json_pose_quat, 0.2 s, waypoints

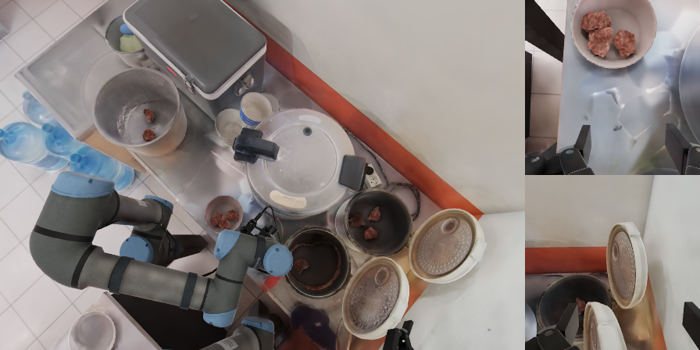R 466 -377 569, 85 -2 -53, -1 -100 2, 87. L 337 41 224, -4 28 -96, 99 10 -1, 65. Camera 365 30 1225, 15 15 -98, 71 -70 0
{"right": {"position": [0.466, -0.377, 0.569], "rotation": [0.012, 0.873, 0.001, 0.487], "gripper": 0.087}, "left": {"position": [0.337, 0.041, 0.224], "rotation": [0.111, -0.663, -0.734, -0.090], "gripper": 0.065}}

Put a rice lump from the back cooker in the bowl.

{"left": {"position": [0.346, 0.028, 0.228], "rotation": [0.108, -0.675, -0.726, -0.082], "gripper": 0.066}}
